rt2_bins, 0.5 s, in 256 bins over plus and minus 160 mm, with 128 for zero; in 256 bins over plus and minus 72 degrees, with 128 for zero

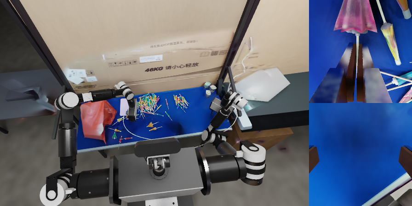R 407 -469 51, 2 -2 -100, -70 -72 0, 74. L 475 121 30, 0 0 -100, 99 -15 0, 2. Camera -160 13 1218, 53 -3 -85, -11 -99 -3

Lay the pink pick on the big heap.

0 128 128 128 128 128 128 0 124 128 162 128 128 128 253
